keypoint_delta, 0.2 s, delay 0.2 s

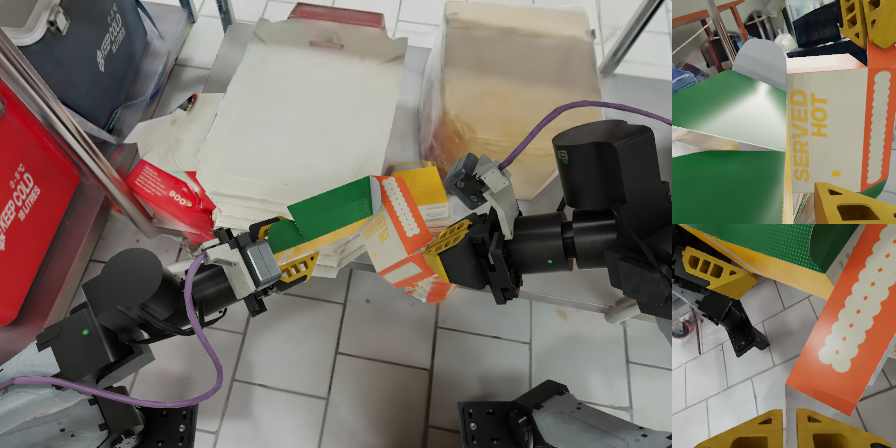R 106 478 192, -82 55 12, 40 42 81, 1. L -40 504 215, 89 1 45, 43 29 -85, 25. Camera 875, 0 90 43, 100 0 0

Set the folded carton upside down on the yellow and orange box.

R500497499500497504495493497 L487497492503501495500499504
